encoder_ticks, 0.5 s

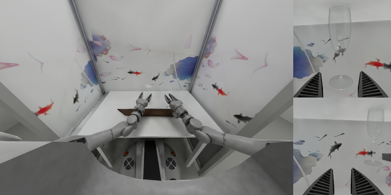R joints -65 -56 -63 -95 -134 -35 25, 407 -167 171, 95 30 10, -30 95 0, 38. L joints 60 31 63 -82 145 25 -30, 451 26 159, 95 -29 10, 29 96 0, 80. Base. Camera -237 23 577, 83 0 -55, 0 -100 -1
1308,1407,1334,967,524,1647,2329,38,2726,2403,2761,1120,3695,2330,1702,80,0,0,2048

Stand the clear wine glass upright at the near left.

1290,1361,1343,952,548,1622,2309,40,2726,2402,2761,1120,3695,2330,1702,80,0,0,2048
